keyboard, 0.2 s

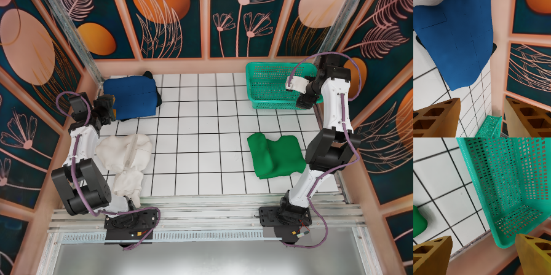R 387 726 607, -4 89 45, 32 -42 85, 65. L -392 747 575, 11 54 83, 7 -84 54, 41. Camera 946, -1 87 49, 100 1 0

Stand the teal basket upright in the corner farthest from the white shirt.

R> a2 r5 s3 e2
